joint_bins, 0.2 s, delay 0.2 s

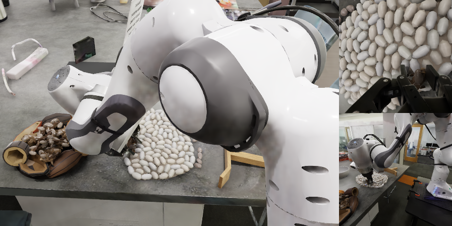R joints 28 23 13 -114 -41 124 13, 505 297 45, 24 -41 -88, -75 51 -43, 36. Camera -124 199 717, 76 -1 -65, 0 -100 1

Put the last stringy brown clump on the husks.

129 121 130 130 133 121 123 105
